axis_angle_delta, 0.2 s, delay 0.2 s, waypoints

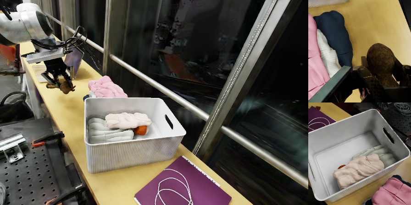R 417 360 149, 27 -25 -93, -90 28 -34, 40. Camera 292 -411 548, 60 63 -49, 78 -58 21

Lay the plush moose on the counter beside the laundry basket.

position: 1.5 2.1 -6.5; rotation: 0.57 -0.67 -0.47 2.4; gripper: 0.2
